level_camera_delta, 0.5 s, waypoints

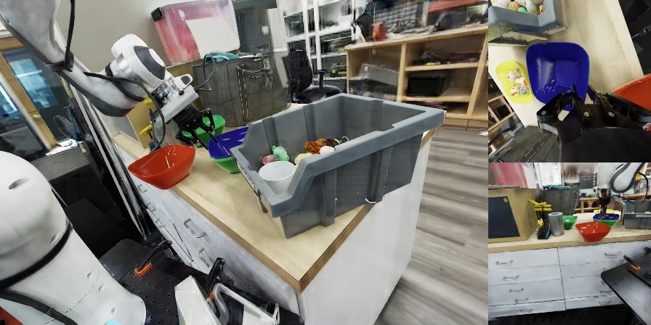R -169 253 662, 37 92 9, -91 39 -17, 33. Camera 357, -11 46 88, 97 22 0

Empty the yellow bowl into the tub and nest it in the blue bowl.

R531453508498489501498
